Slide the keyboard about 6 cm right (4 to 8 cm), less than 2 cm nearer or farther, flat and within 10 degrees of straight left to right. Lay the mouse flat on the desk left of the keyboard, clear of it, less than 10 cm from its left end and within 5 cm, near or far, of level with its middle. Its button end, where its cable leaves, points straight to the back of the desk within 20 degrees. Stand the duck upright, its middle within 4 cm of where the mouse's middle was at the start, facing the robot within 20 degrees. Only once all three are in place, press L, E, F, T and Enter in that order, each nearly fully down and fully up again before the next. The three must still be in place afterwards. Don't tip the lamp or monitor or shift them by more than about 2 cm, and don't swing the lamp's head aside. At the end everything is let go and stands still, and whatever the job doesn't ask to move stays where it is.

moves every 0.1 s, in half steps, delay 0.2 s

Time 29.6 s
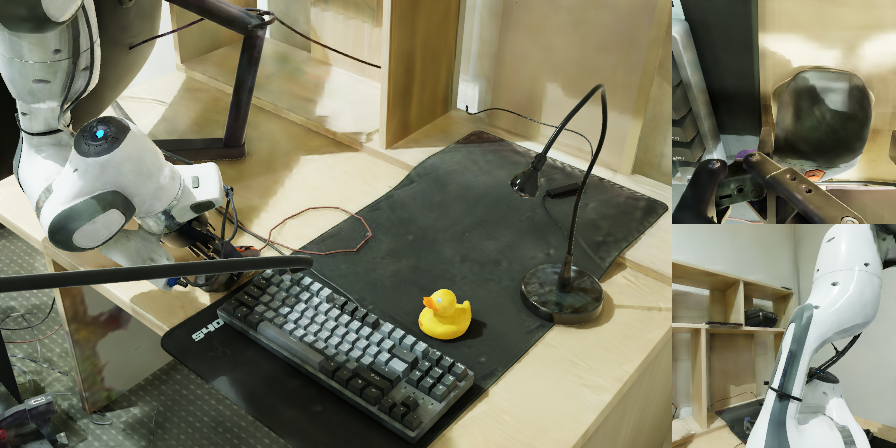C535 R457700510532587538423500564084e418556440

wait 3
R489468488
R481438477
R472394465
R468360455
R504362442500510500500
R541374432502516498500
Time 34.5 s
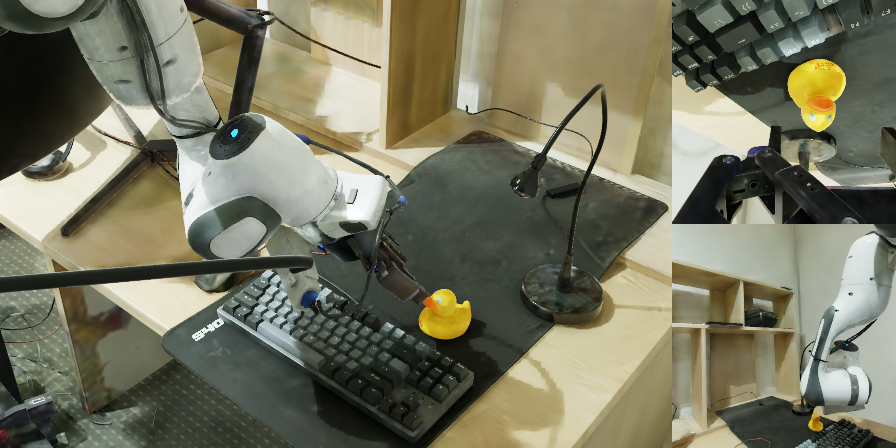C535 R528678473562576521469499595072e430552427

R498496498
R497496496
R497496496
R497496496
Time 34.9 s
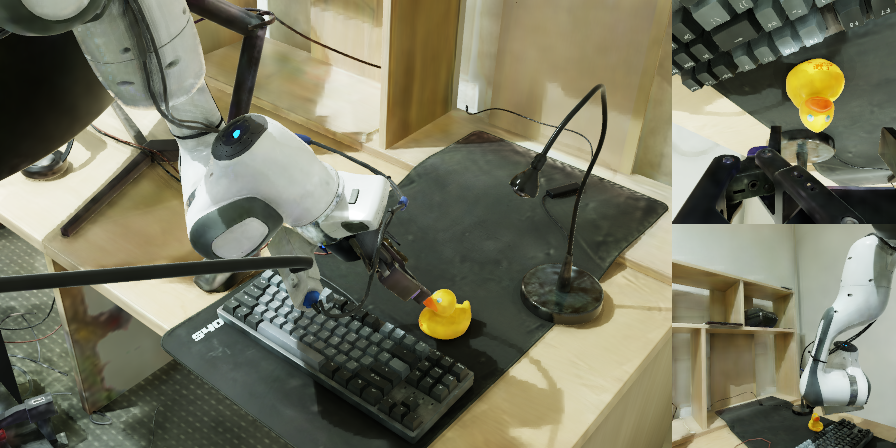C535 R528678473562576521468500595072e430553427

R497496496
R498496498
R498496498
R517518503
R537540509
R541544512
R554560515
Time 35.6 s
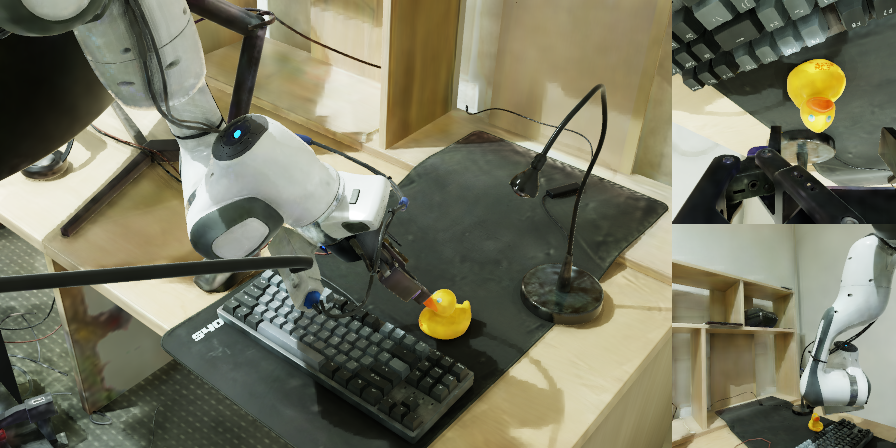C535 R529678473562576521468500595072e431553427

R555566519
R549562521
R545558521
R539550523
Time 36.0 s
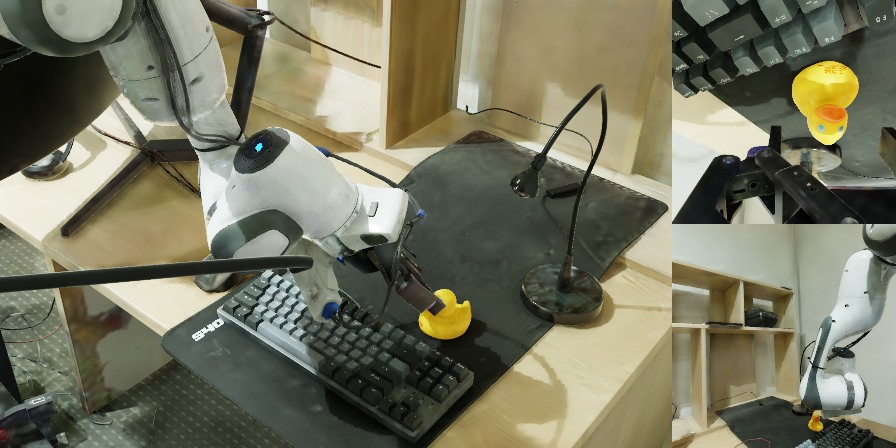C535 R534684474561576521468500595072e435558429

R531538520
R522528516
R515520511
R508514511502502498460
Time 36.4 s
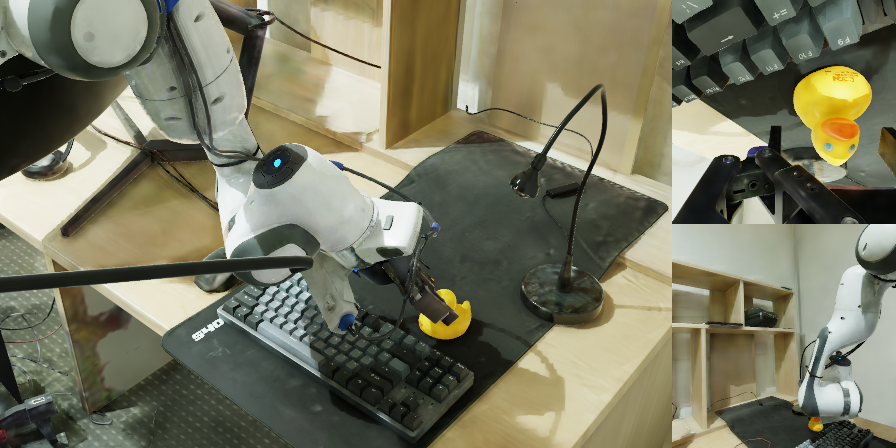C535 R538689475561576520468501595072e439564431

R506512509502502500460
R506512507502502500460
R504512507502502500460
R503512505502502500460
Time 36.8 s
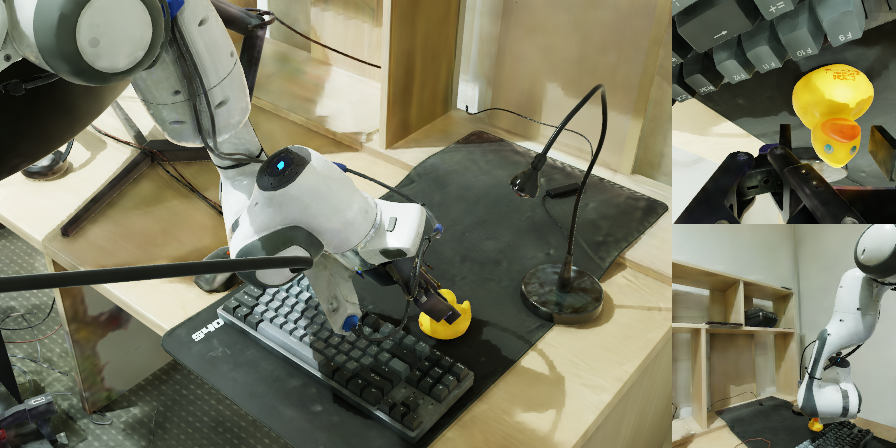C535 R540690476562576521468501595055e440566431

R503510504502502500460
R501506504502500498469
R500506502502500498475
R500506502502500498476
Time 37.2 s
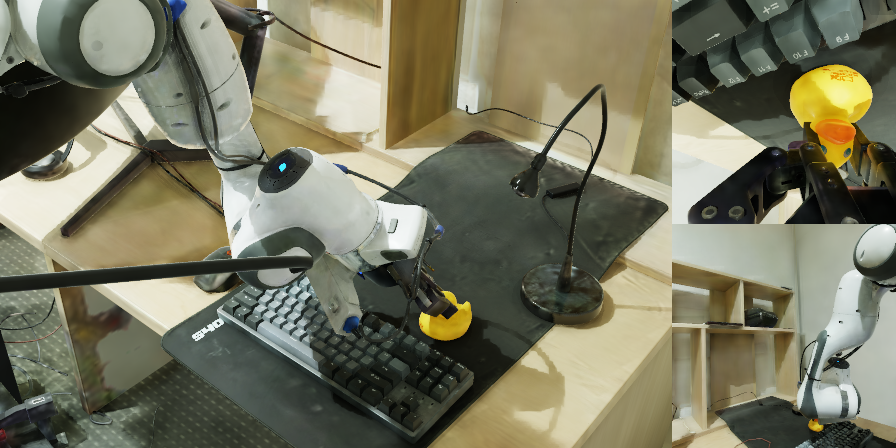C535 R540691476562576521468500595025e440566432

R500506500500500500476
R500506500
R500504500
R500506500
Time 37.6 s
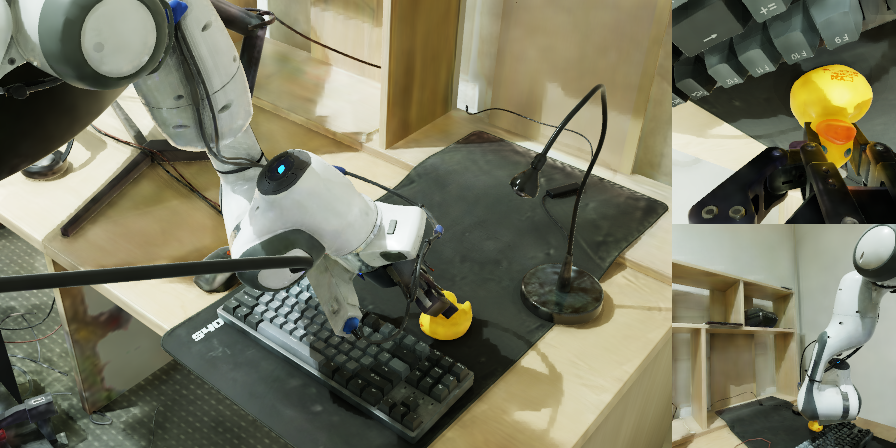C535 R540691476562575521468500595024e440567432

R500506500
R500494500
R500482500
R498470500
R498460498
R495462497
R495462497
R493466495
R493468493
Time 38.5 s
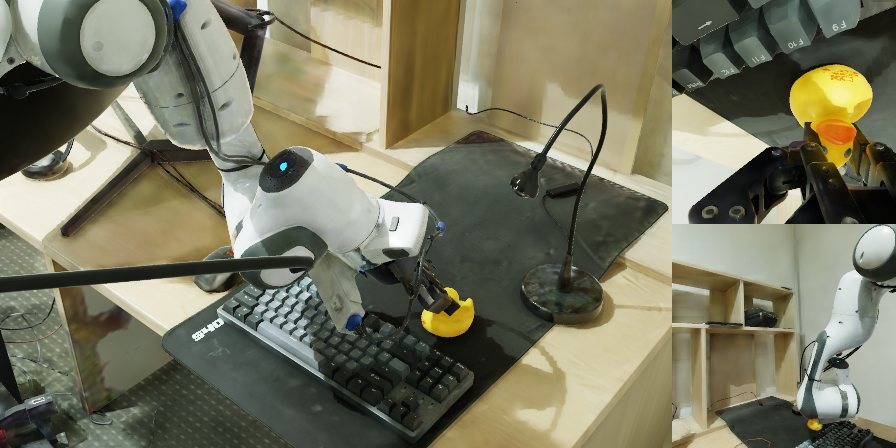C535 R541690477562575521468500595024e440567432

R492470491
R492470491
R490472492
R488480492
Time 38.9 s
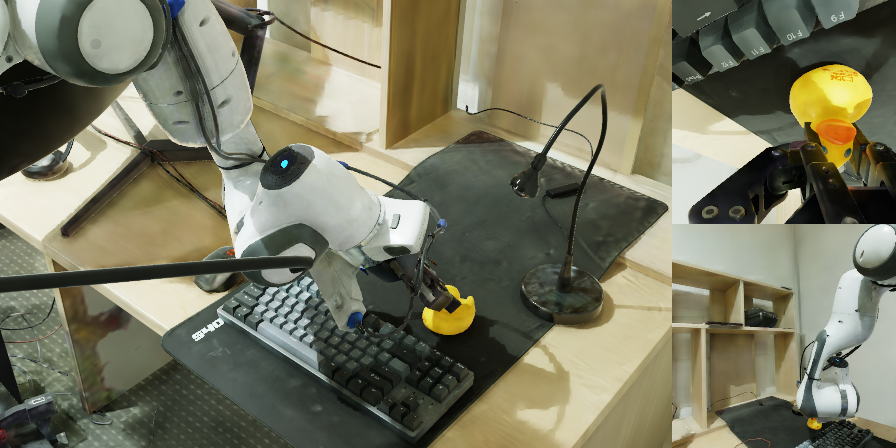C535 R542689478562575521468500595024e440566432

R488490492
R490498492
R495504495
R499504496
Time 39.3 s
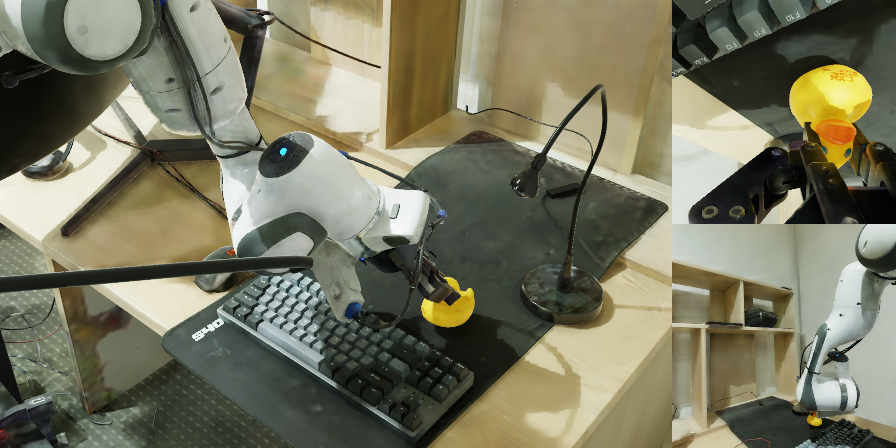C535 R540686477562576521469499595024e438563431

R504502499
R507500503
R507500503
R507500503
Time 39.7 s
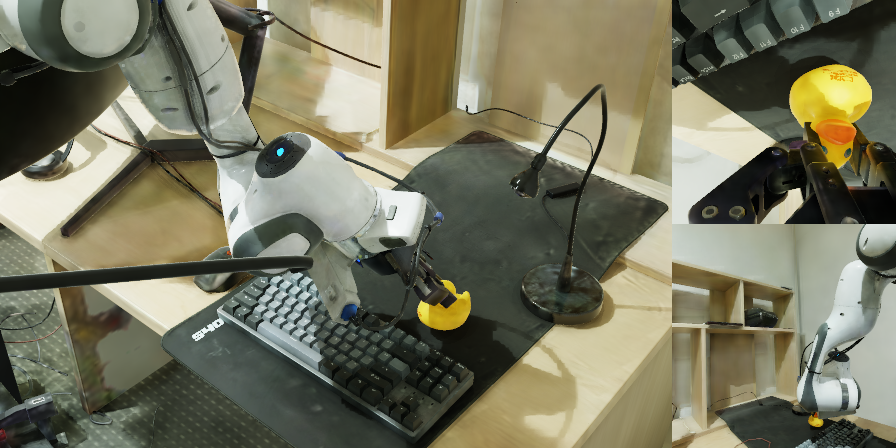C535 R539686476561576521469499595024e437562431

R507500503
R507500503
R507500503
R507500503
R505502503
R504502501
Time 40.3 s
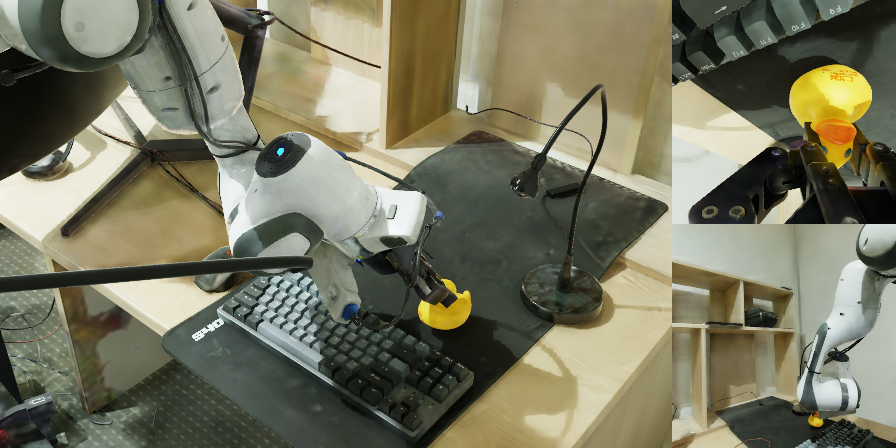C535 R540686476562576521468500595024e437562431

R502504500
R502504500
R502504500
R522504477500494498490
R542504455500488498490
R545502452502488500490
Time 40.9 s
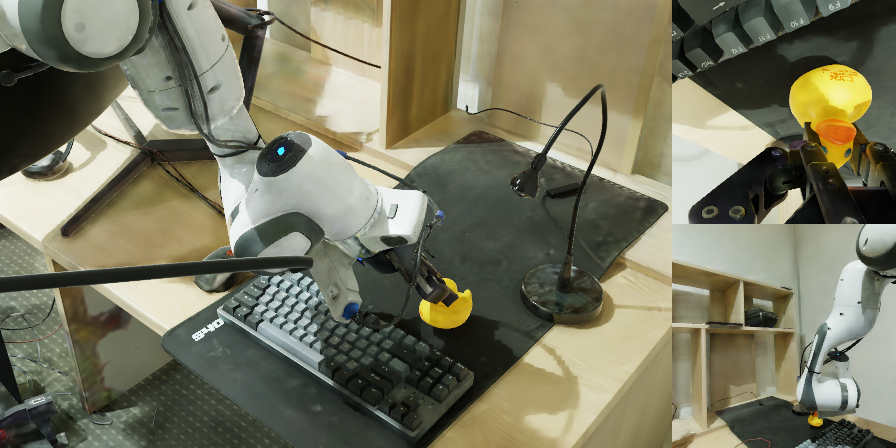C535 R540686476562576521468500595024e438563430

R555500438502486500490
R555498440502482500490
R543496459502484500490
R544498456502482500490
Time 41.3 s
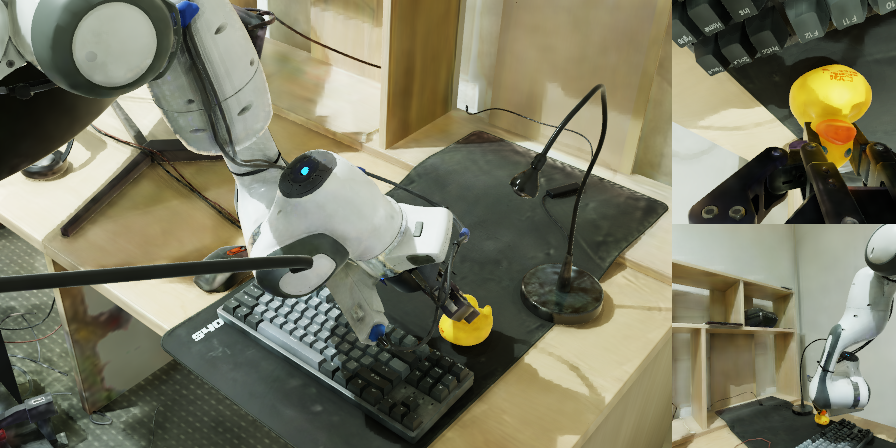C535 R546687469561576523464500593024e445563423

R544500456502480500490
R536504466502482502490
R542506457502484502490
R544506456501484504490
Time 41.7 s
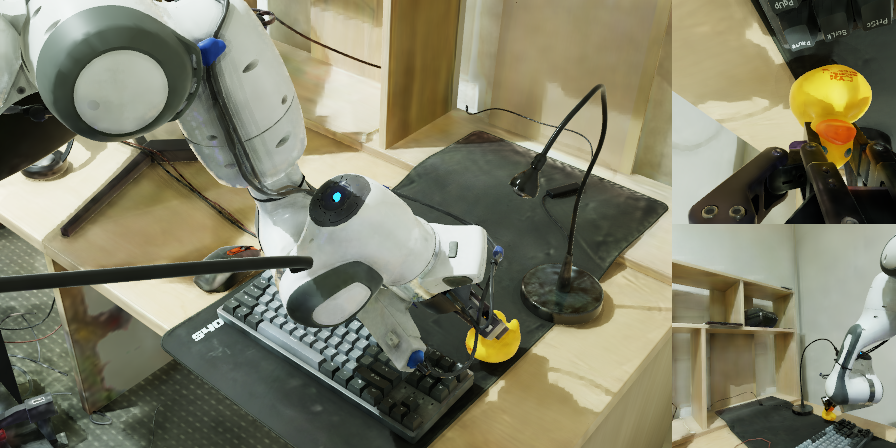C535 R554686460560575528457501590024e452563410

R540506465501484504490
R539508470500486502490
R532510475502488502490
R525514485502488502490
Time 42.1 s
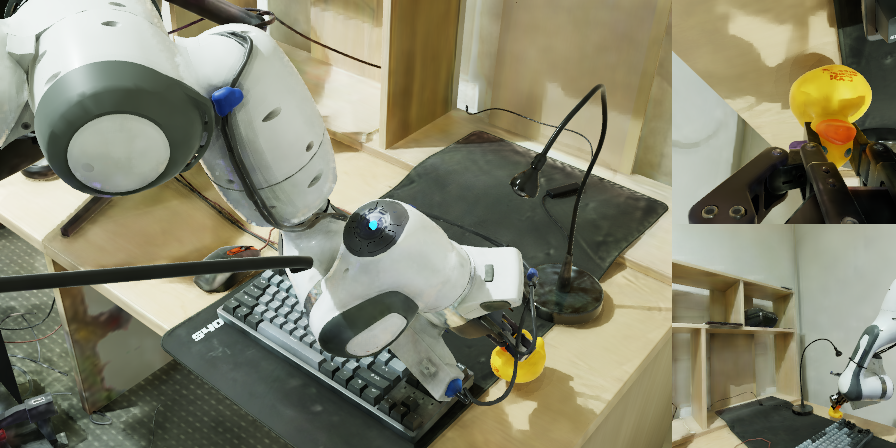C535 R562686450557575532450501587024e458566396

R520514490500490502490
R517512492500490502490
R510508500500492502490
R503510505500494502490
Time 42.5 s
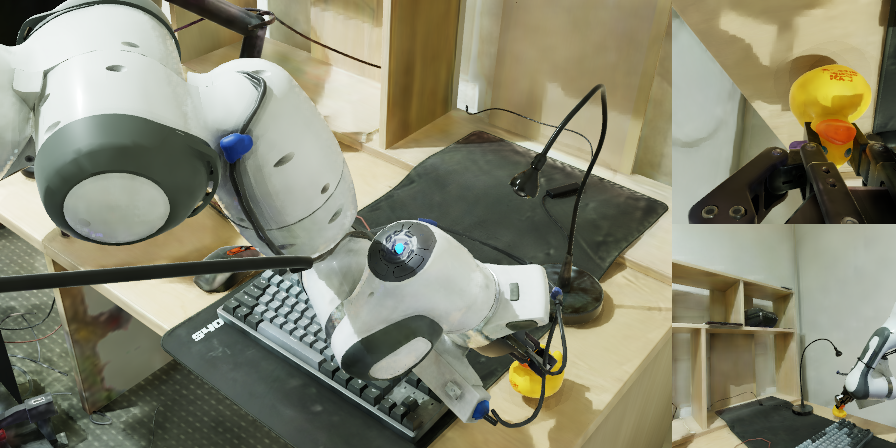C535 R567688445556575535447500585024e461569388

R499514506
R496518509
R496520509
R496518509
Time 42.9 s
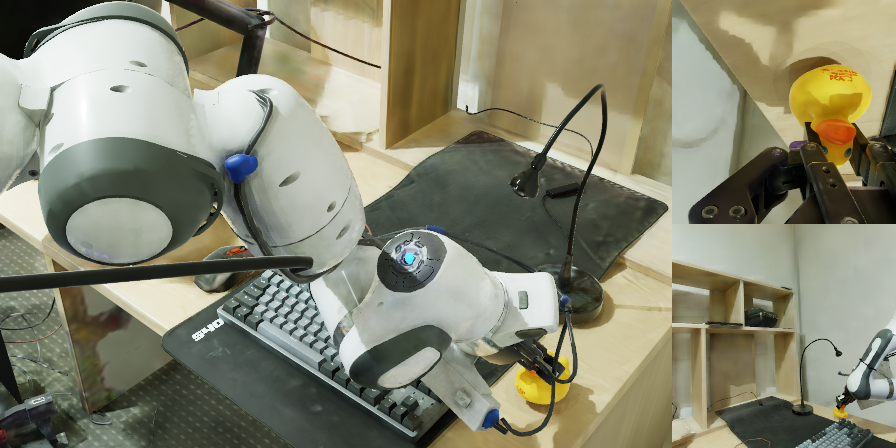C535 R568689444556575535446500584024e462572386

R498512509
R498506509
R498502509
R496502509
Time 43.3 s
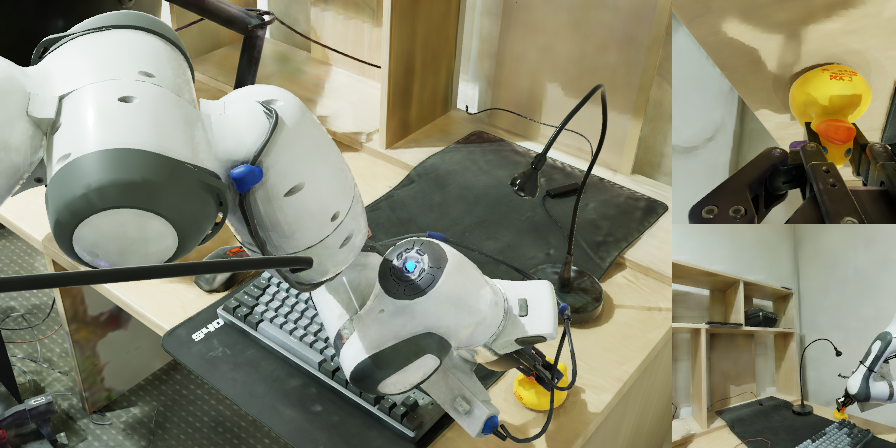C535 R568692444555575536446500584024e463573386

R495502507
R495502507
R497502505
R496502503
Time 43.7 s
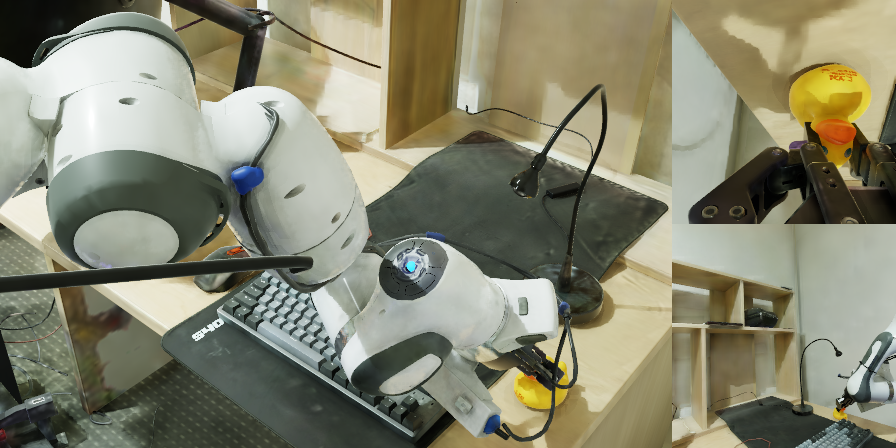C535 R568692445555575536445501583024e463574386

hold
hold
hold
hold
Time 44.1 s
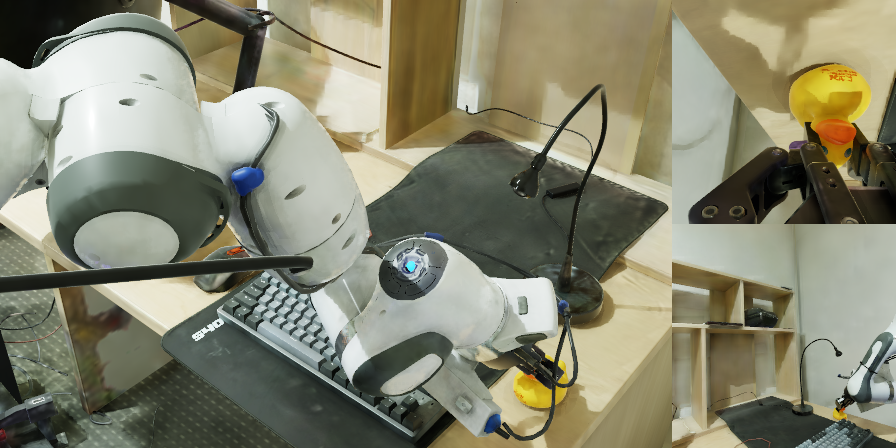C535 R568692445555575536444501583024e463574386

R498502500500500502540
R498502500500500502540
R498502500500500502540
R500498498500500500537
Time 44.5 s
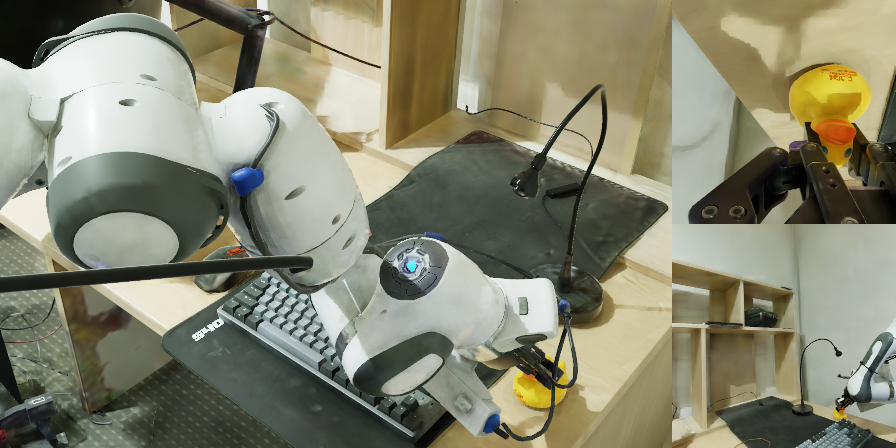C535 R568692445555575536445500583029e463574386

R502496498500500500528
R504494497500500498518
R502496498500500498509
R502496498
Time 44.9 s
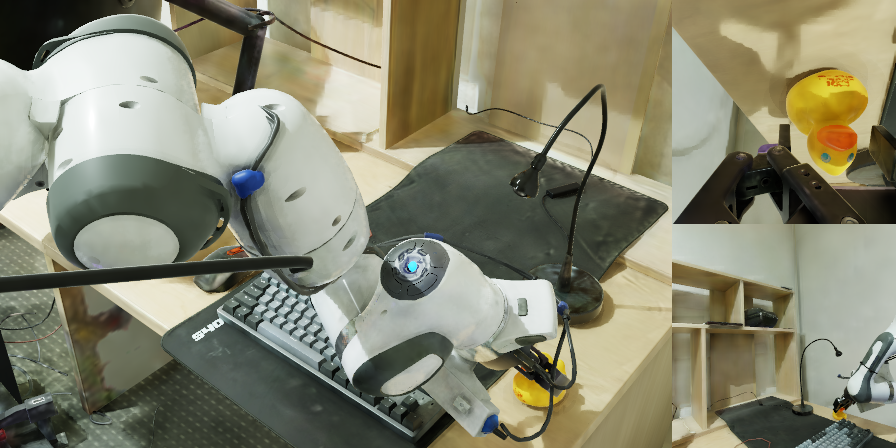C535 R568692446554576537445499583065e463574385

R502496498
R502496498
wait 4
R476478482
R450460467498498500500
R425460452497498505500
R405462444495498507500
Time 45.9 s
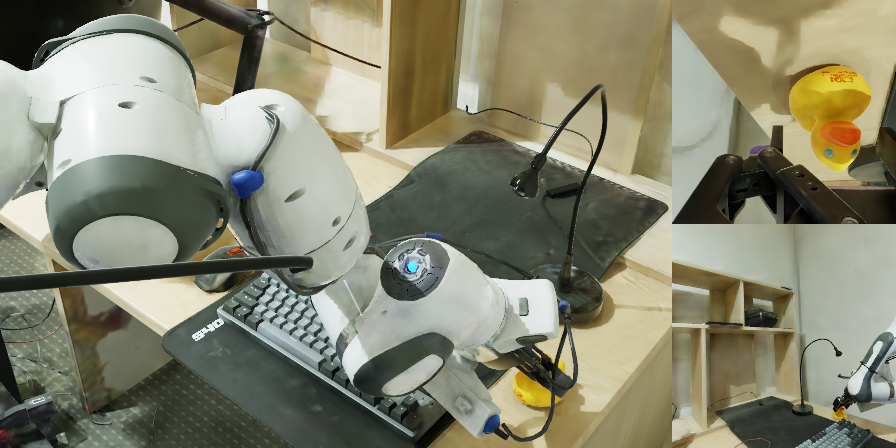C535 R568691445555575537445500583070e462573384

R394468440494498509500
R407476454495498507500
R402480479492498510486
R396480501488498513486
